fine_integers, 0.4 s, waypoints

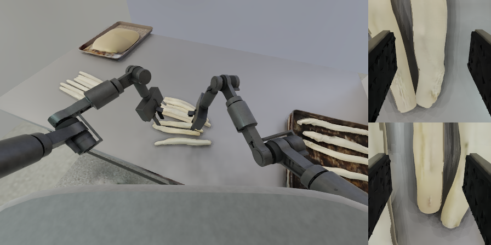R 571 -35 90, 4 26 -97, 98 -18 0, 40. L 600 152 92, -8 -24 -97, -95 32 0, 39. Base. Camera 63 -2 808, 59 2 -81, 1 -100 -1
57066,-3471,9045,-22674,-18982,-2993,4035,60042,15168,9173,17066,-23802,2246,3937,0,0,0

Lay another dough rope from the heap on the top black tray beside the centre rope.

57344,-1617,2032,-22674,-18982,-2993,3973,59510,13391,2151,17181,-23723,2261,3913,-6,-14,-2
